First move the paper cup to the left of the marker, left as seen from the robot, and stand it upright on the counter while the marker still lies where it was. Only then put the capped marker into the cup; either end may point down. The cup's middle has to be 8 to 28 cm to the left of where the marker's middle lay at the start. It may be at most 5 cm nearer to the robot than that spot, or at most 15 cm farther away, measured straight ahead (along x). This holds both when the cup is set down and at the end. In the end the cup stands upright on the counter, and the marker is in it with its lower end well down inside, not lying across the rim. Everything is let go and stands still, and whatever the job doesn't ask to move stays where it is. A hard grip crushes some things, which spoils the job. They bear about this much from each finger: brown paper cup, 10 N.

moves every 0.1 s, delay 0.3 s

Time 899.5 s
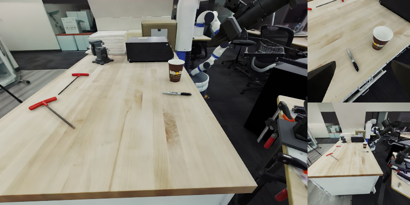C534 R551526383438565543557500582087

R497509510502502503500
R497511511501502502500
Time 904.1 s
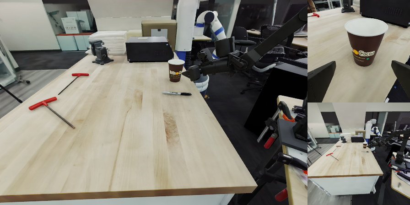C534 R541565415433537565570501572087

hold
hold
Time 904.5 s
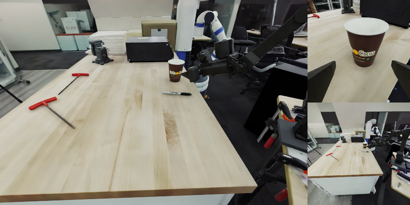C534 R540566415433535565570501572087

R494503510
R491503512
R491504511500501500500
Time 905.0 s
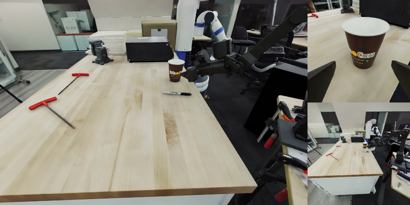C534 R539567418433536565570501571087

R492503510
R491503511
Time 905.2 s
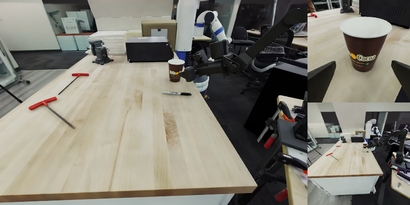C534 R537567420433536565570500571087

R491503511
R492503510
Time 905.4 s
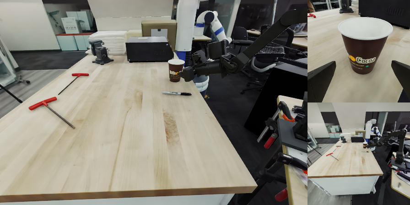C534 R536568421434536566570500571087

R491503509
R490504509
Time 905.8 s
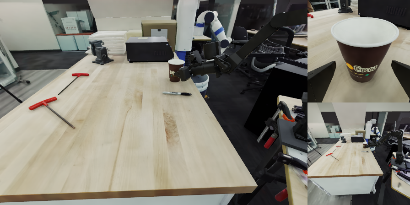C534 R532569426434536566571500571087

R494502505
R495501506
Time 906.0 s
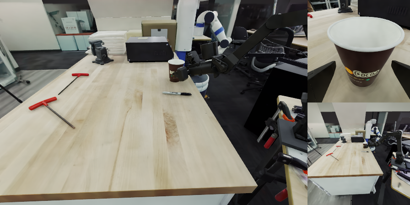C534 R530570427434536566571500571087

R494501506
R495501504
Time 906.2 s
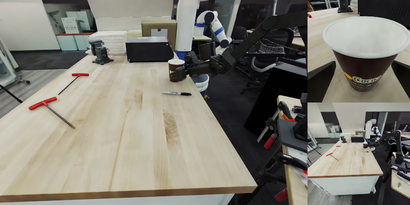C534 R529571429434536566571500571087

R498500501500500500495
R499500500500500500495
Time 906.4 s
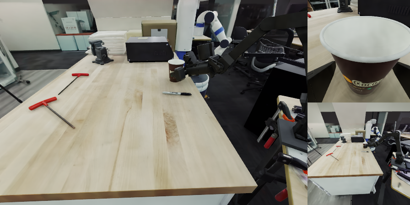C534 R528571430434536566571500571087

R500501500500500500495
R499501499500500500495
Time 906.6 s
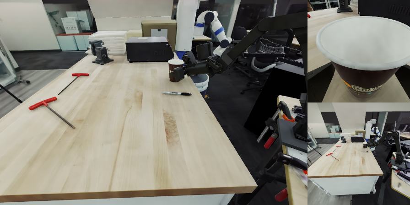C534 R527571431434536566571500571086

R500500500500500500495
hold
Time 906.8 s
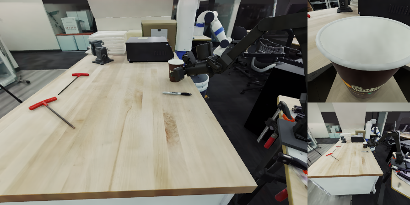C534 R527572431434536566571500571080

hold
hold
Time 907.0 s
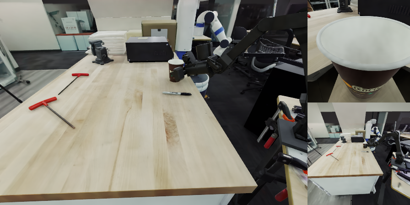C534 R527572431434536566571500571074

R501496500
R499488499
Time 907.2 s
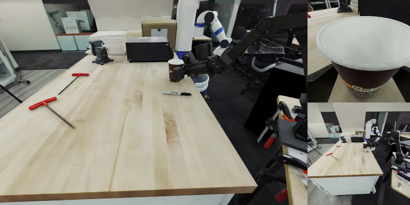C534 R527572431434536566571500571075

R500488500
R500486501
R500486500
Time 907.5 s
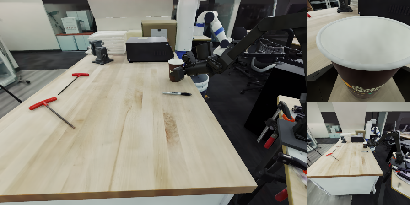C534 R527571430434536566571500571075

R500484500
R499491500
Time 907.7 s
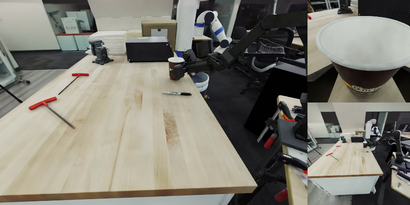C534 R527569431434536566571500571075

R500496500
hold
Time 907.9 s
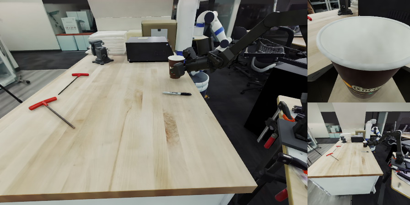C534 R527566431434536566571500571075

hold
hold
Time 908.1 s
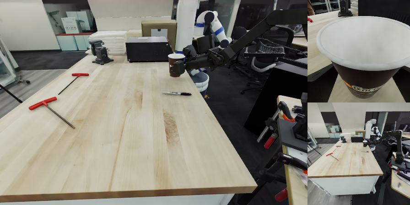C534 R527564431434536566571500571075

R497499495500499501500
R494498490500498501500
R493499487500497500500
R493500486
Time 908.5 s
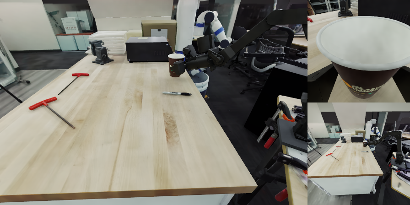C534 R527564430434536566570500571075

R495500490500498500500
R495500490499497500500
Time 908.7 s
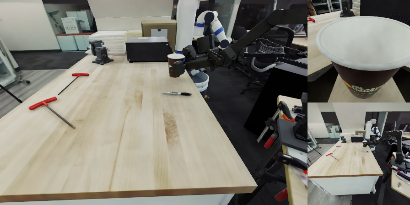C534 R526564428432536565569500572075

R494500489500497500500
R494500487500497500500
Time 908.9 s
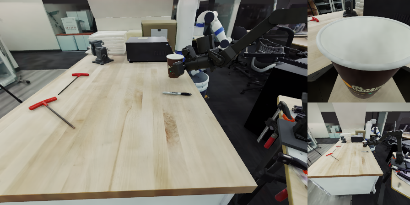C534 R524564426431536563568500573075

R493500486500497500500
R493501486500497500500
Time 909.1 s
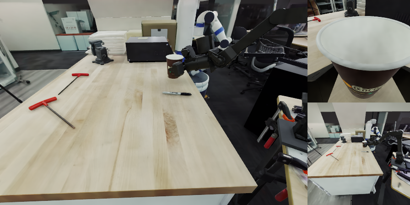C534 R524563425431536563567500574075

R493500486500497500500
R493500487500497500500
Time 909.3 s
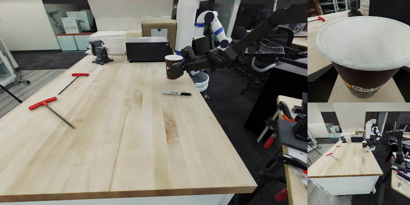C534 R522563421429536561565501576075

R495499490
R496501490500498499500
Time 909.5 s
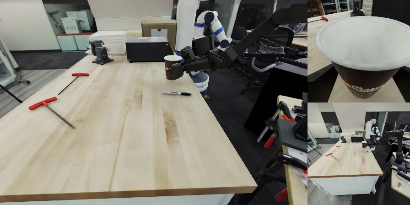C534 R521563418428535559563501577075

R495501488499497499500
R494500487500497500500
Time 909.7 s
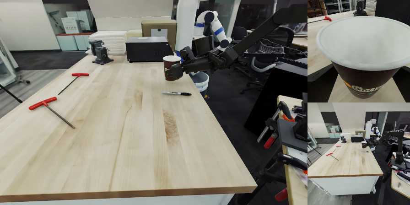C534 R519563416426535558562501579075

R493500486500497500500
R493501486499497500500
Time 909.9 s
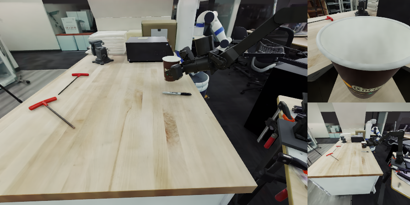C534 R518563414426536557561500579075

R493498487500497501500
R494499487500497500500
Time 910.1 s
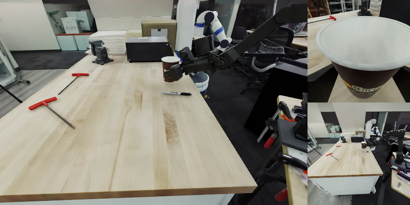C534 R517563411425536555559500581075

R495501489
R494501488500497500500
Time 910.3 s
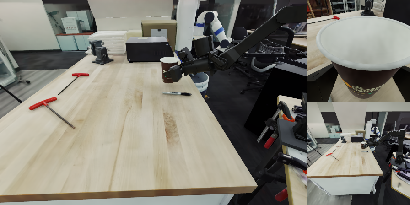C534 R516563409424536554558500582075

R493500487500496500500
R494501487500497500500
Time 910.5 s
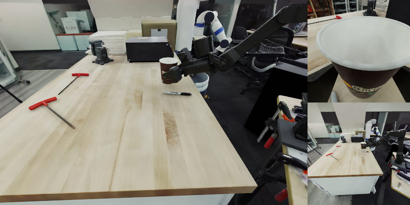C534 R514562406422536552556500583075

R493500487500497500500
R493500486500497500500
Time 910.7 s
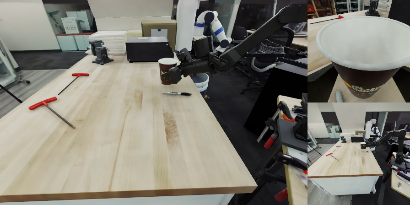C534 R513562404421536551554500584075

R494500487500497500500
R494500487500497500500
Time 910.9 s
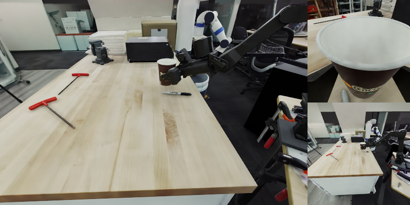C534 R512562401420535549552501585075

R495500489
R495500489499497500500
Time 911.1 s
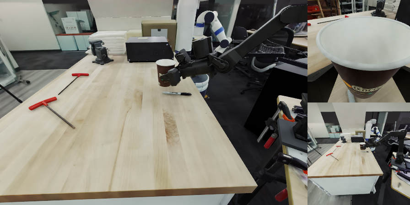C534 R511562399419535547551501586075

R494500488500497500500
R493500487500497500500
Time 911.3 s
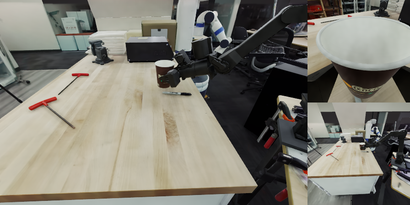C534 R509562396418536545549501587075

R493501486500497500500
R493501486500497500500
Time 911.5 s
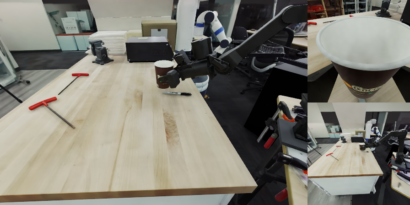C534 R508562394417536544547500588075

R493500486500496500500
R493500487500497500500
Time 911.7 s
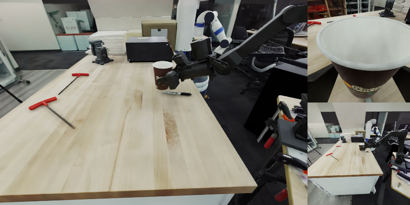C534 R506562391416536542545501589075

R495501491500498500500
R495500490500498500500
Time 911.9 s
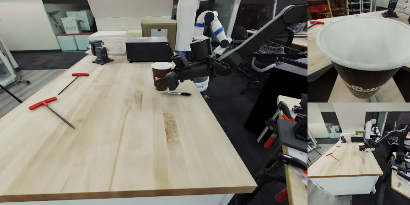C534 R505562388415535540543500590075

R494501488500497500500
R493502487500497500500
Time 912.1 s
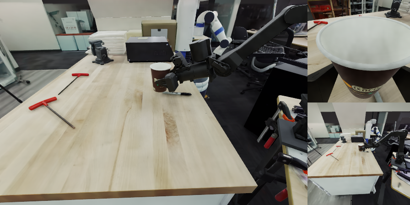C534 R504562386415535538541501591075

R492502486500497500500
R493501487500497500500
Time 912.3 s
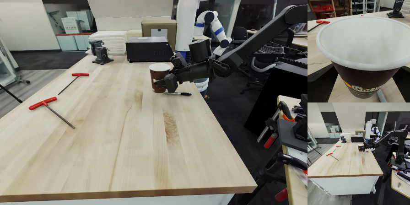C534 R503562384414535537539501592075

R493500486500496500500
R493500486499496500500
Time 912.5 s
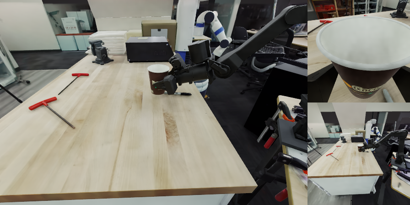C534 R501562381413535535537500593075

R494500489
R494501489500498500500
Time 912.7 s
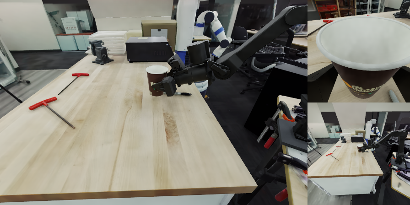C534 R500562378412535533535500594075

R494502488500497500500
R493501487500497500500
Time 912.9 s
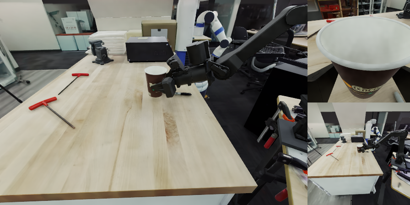C534 R499562376412535531533501594075

R493502487500497500500
R493500486500497500500
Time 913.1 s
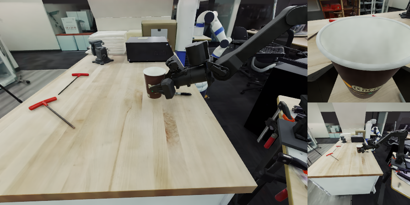C534 R498563374411535530532501595075

R493501486500497499500
R492501487500497500500
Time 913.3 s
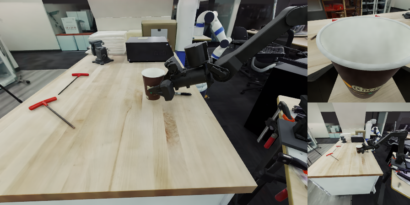C534 R496563371410535527529501596075

R494501490
R495503490500497500500
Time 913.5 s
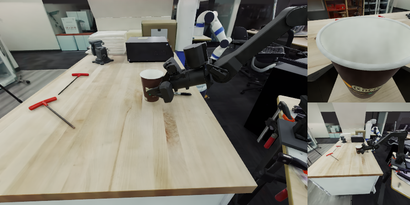C534 R495563368410535525527501596075

R494503489
R494505489500497499500
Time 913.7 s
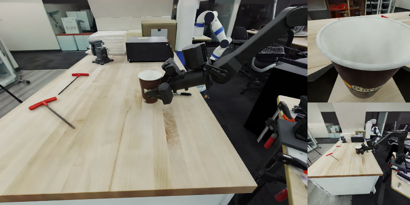C534 R494563365410536524526501597075

R494504488
R495503491500498500500
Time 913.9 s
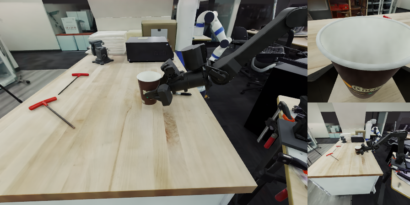C534 R493564363409535522524501597075

R496503492
R496503492500498500500
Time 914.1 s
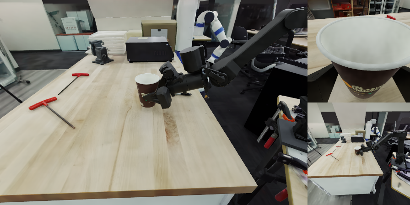C534 R491564361409536520522501598075

R496502493
R498502496
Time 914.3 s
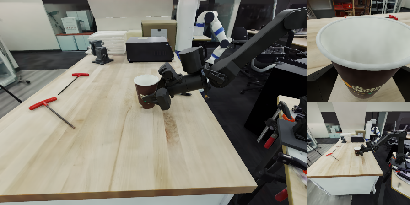C534 R491565359409536519521501598075

R499504498
R499506498
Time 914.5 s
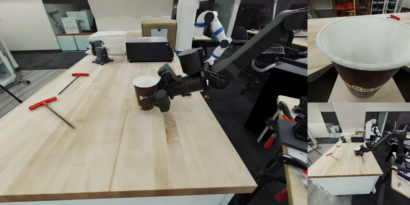C534 R490565358408536518520500598075

R499506498500499500500
R500506499
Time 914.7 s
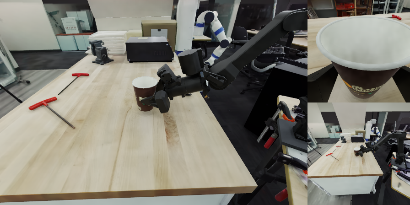C534 R489566357408536518519500598075

R499506499
R500505499
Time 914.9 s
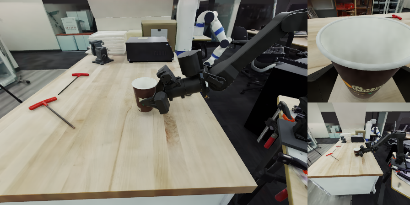C534 R489567356408535518519500598075

R500505499
R499504499
